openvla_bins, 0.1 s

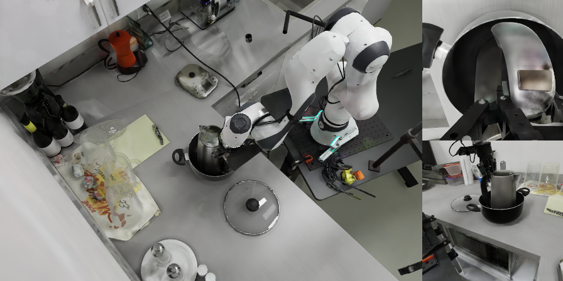R 47 51 1379, -13 31 94, -79 53 -29, 36. Camera 1447, 0 -45 -89

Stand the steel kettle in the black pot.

128 128 128 128 128 128 0
